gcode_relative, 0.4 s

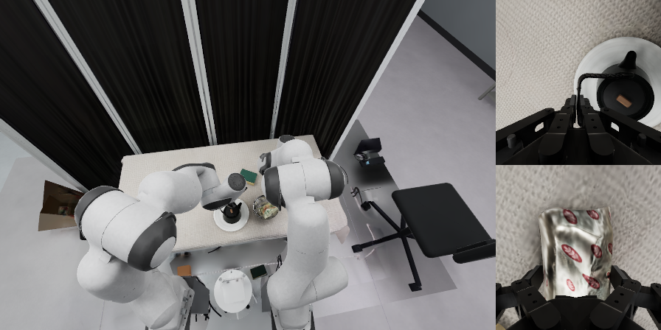R 538 -273 26, -8 -7 -99, -78 -62 11, 85. L 387 45 101, 21 23 -95, -63 -71 -31, 4. Camera -81 -47 1133, 55 -3 -84, -2 -100 2

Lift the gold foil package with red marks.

T1 G91 G1 X0.0 Y0.0 Z0.0 A0.0 B0.0 C0.0 S85.0
T2 G91 G1 X-0.7 Y0.1 Z-0.1 A-0.1 B-0.2 C-0.1 S26.1
